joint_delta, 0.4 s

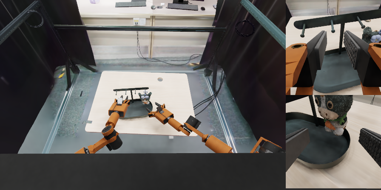R joints 125 -78 -150 -57 8 7 32, 555 -56 93, 74 51 -43, 56 -83 0, 72. L joints -84 -93 144 -93 57 55 -63, 548 120 208, 86 -10 -50, -11 -99 0, 26. Torso joints 18. Base. Camera 58 -1 933, 58 0 -82, 0 -100 -1

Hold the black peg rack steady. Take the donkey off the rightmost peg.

R521470488568499471510500 L486486484547517486468499 B500500500
